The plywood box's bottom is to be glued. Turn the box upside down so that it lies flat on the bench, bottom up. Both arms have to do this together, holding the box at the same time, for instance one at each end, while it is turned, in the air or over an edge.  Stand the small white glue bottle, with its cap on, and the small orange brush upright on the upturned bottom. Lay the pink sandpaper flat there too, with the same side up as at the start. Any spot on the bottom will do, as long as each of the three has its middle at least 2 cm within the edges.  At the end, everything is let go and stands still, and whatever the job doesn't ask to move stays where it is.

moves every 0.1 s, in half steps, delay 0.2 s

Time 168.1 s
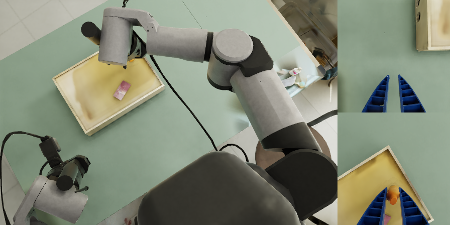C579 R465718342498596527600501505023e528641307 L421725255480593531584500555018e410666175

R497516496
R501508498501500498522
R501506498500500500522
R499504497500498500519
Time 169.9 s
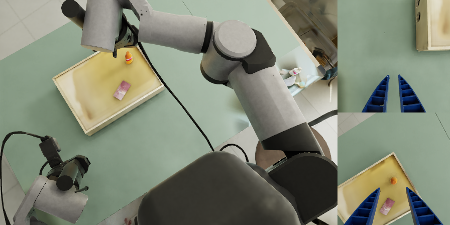C579 R462698343498596528600501505051e526631307 L421725255480593531584500555018e410666175

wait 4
R506502505500502500500e504500502
R526508521502510501500e519502511
R556518544504524502500e543504522
R589530564504534502500e566506529
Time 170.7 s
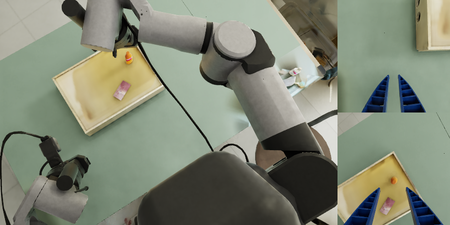C579 R463698343498596527600501504052e527631308 L421725255480593531584500555018e410666175

R622540575504542502500e587506532
R652548576506550501500e606504533
R681556570505554498500e620500526
R706560556504558495500e632496516
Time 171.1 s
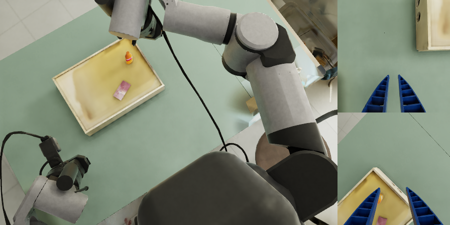C579 R482704355503595530597504477052e541632313 L421725255480593531584500555018e410666175

R730560538503562495500e640490504
R743560511501564494500e642482490
R751554484502566492500e639472477
R749546456501566489500e630466464
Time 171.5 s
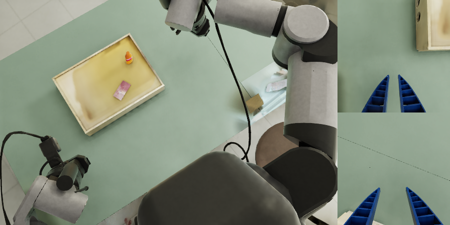C579 R523716365517594528579504439052e566631315 L421725255480593531584500555018e410666175

R737534433499564488500e619460454
R718522417499560488500e602454449
R693510410501556489500e587452446
R663502409500550491500e570454447
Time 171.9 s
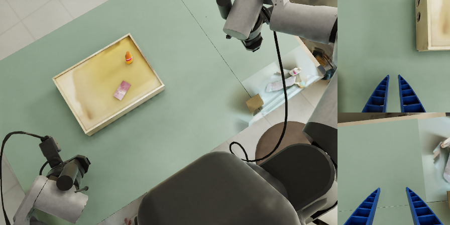C579 R570724356533593517542501409052e591624309 L421725255480593531584500555018e410666175

R628496417499540493500e553460454
R593494434501530494500e537468464
R555496459500518496500e519480478
R522498482499508497500e506492492
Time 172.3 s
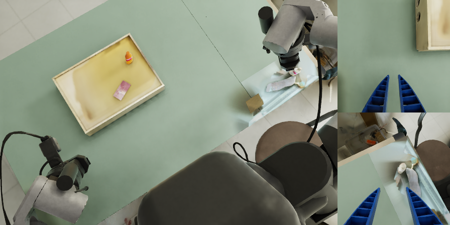C579 R600724340542591505511500401052e604616300 L421725255480593531584500555018e410666175

R504500497
hold
hold
hold
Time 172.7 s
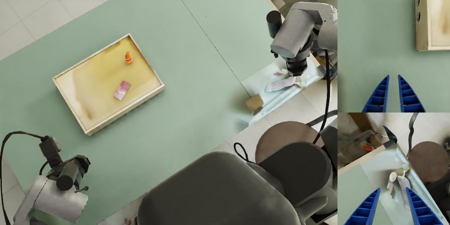C579 R604724336544590502505500400052e606614298 L421725255480593531584500555018e410666175

hold
R507514499502506501500
R513526500502512501500
R525546499498518499500
R529556500498522499500
R529556498500518500500
R528548498500512500500
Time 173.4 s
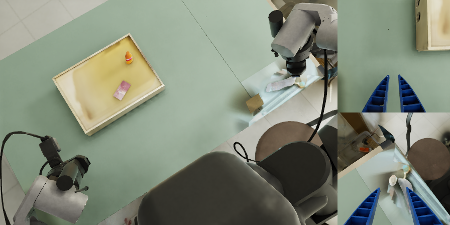C579 R607729336543590499498500400052e605617299 L421725255480593531584500555018e410666175

R520534496498508499500
R512524497
R505512498500500500460
R504504497500498500460
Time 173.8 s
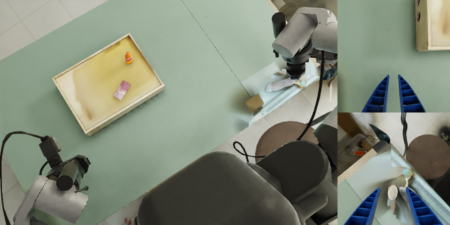C579 R612738337543590495487500401052e603623302 L421725255480593531584500555018e410666175

R501500498500498500461
R503500499500500500481
R504500500501500498490
R504500500501500498490
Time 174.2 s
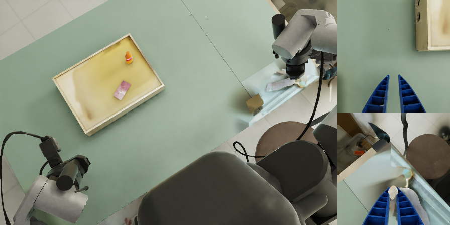C579 R612740336543590495488500401011e602624302 L421725255480593531584500555018e410666175

R503500499500500500490
R501474498
R498448499
R470428503
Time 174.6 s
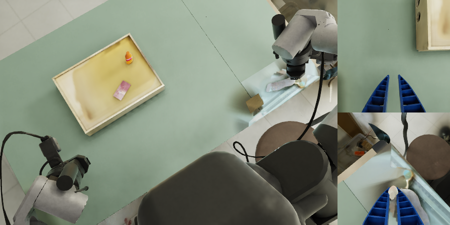C579 R612739336543590495488500401011e603623301 L421725255480593531584500555018e410666175

R444422502
R416424500
R406430498
R416446500
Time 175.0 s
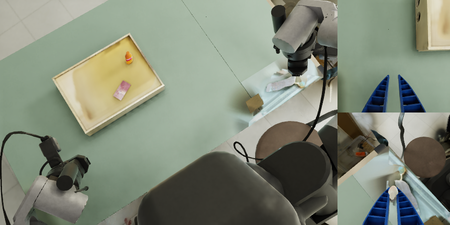C579 R606725335544590494487500401011e604616299 L421725255480593531584500555018e410666175

R433456501
R462476502
R483492503
R497500501
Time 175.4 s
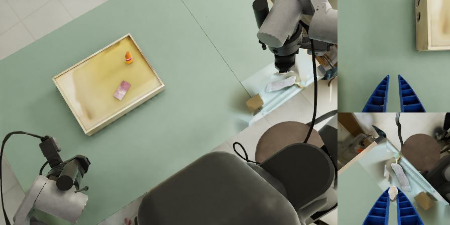C579 R592715334543590495487500401011e603614300 L421725255480593531584500555018e410666175

hold
R480500500500492500490
R463500498500486500490
R439500498500478500490
R428500497500472500490
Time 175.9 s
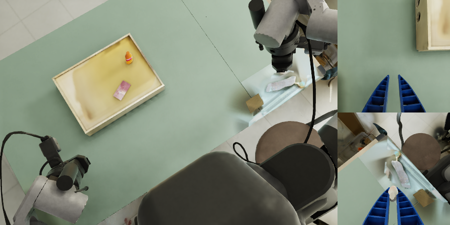C579 R590715334544590496491500400011e602614301 L421725255480593531584500555018e410666175

R420500495499468502490
R420500495501470503490
R419498497502470501490
R420498495500470500490
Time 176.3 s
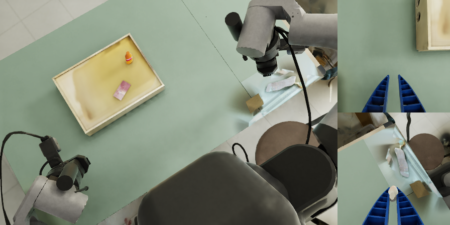C579 R576715333544590504509499400011e597617305 L421725255480593531584500555018e410666175

R420500495500470500490
R422500496502470501490
R420498495501468503490
R420498495501470503490
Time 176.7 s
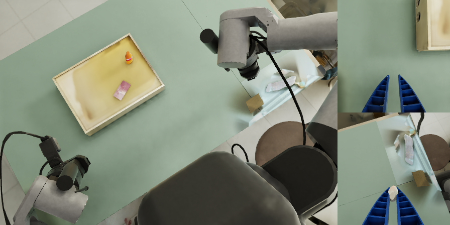C579 R562715331542590513529499404011e589620309 L421725255480593531584500555018e410666175

R422498496500470500490
R423498495500468500490
R422498496502470501490
R423500495502470501490
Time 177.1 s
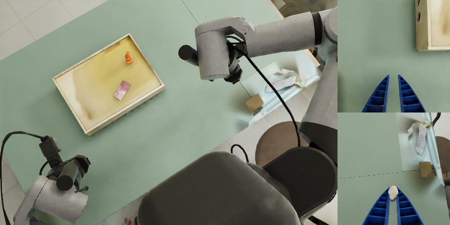C579 R548715330539590520547499412011e581623313 L421725255480593531584500555018e410666175

R420500495500470500490e439496511
R423498495500470500490e438492508
R422496496502470501490
R423498495502470501490
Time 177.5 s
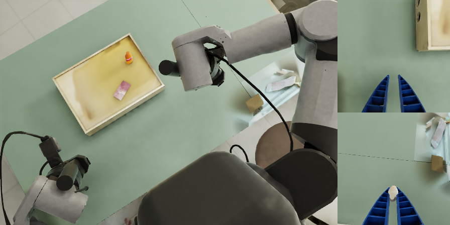C579 R531715329533590528566499425011e569625316 L421725255480593531584500555018e410666175

R423500495500470500490
R425500495500470500490
R424498497502472501490
R423498495502472501490e445488494
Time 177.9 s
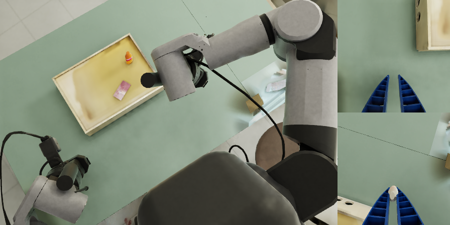C579 R516715328526590535581499441011e558626316 L421725255480593531584500555018e410666175

R421498494499470502490e444488491
R425498495500470500490
R425498495502472501490
R423500495502472501490
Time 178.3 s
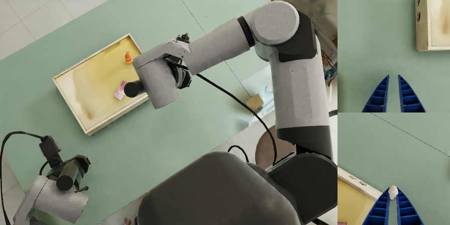C579 R501715327518590539591499459011e547625315 L421725255480593531584500555018e410666175

R423498495502472501490
R423498495502472501490
R430512493500478500490
R438526495499484502490
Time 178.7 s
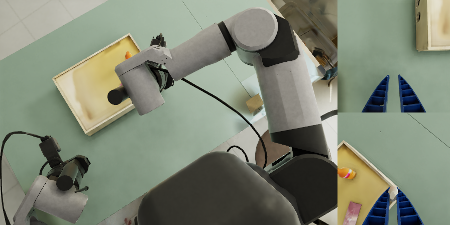C579 R487715325510590542598499479011e538626313 L421725255480593531584500555018e410666175

R455538496502492501490
R470544497
R486534496
R496518500
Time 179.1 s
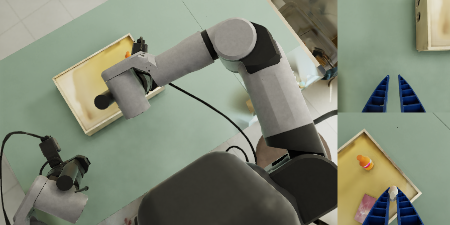C579 R476719325505590544599500488011e531629310 L421725255480593531584500555018e410666175

R499506502500500500534
R498504499500500500534
R498502499500500500526
R498502499500500500507
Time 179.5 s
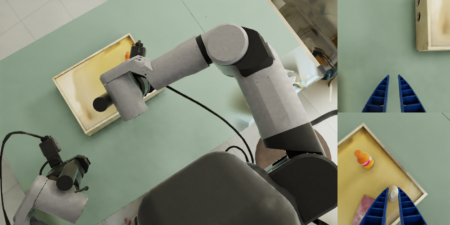C579 R475723324506590544599500488027e529632309 L421725255480593531584500555018e410666175

hold
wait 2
R500474500
R500448500
R496412503
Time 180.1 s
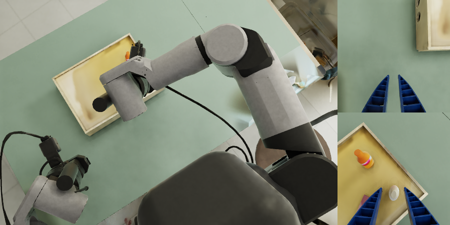C579 R475723324506590543599499488044e529631309 L421725255480593531584500555018e410666175

R496394503
R493396506501500503508
R494408504501500503508
R496446503501500503505
